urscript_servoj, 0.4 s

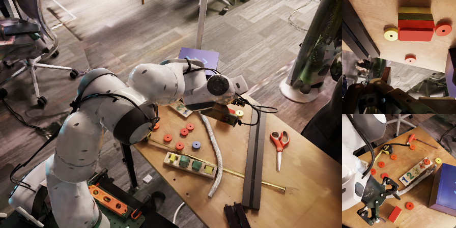R joints -31 21 20 -116 35 169 -56, 706 -158 140, 58 9 -81, -15 99 0, 82. Camera -150 -483 1135, 51 37 -78, 59 -81 0
servoj([-0.5398, 0.3749, 0.3470, -2.0274, 0.6155, 2.9429, -0.9842])
rq_move(1)

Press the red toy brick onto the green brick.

servoj([-0.5405, 0.3727, 0.3467, -2.0309, 0.6160, 2.9437, -0.9846])
